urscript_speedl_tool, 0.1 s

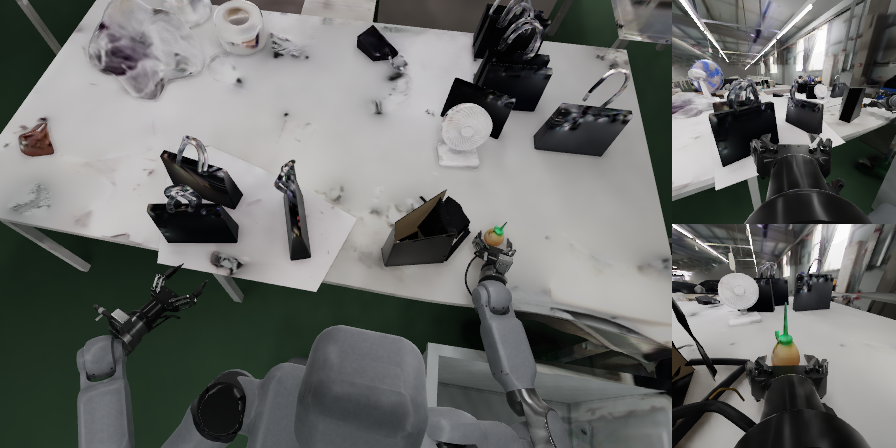R 533 1249 572, 31 43 85, 94 0 -35, 88. L -390 1094 381, 52 29 80, 84 -1 -54, 88. Camera 1269, 0 90 44, 100 0 0

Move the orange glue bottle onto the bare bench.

speedl(in_tool([0.003, 0.005, 0.002, 0.00, 0.00, 0.00]), a=5) # right
rq_move(12) # right
speedl(in_tool([0.000, 0.000, 0.000, 0.00, 0.00, 0.00]), a=5) # left
rq_move(0) # left
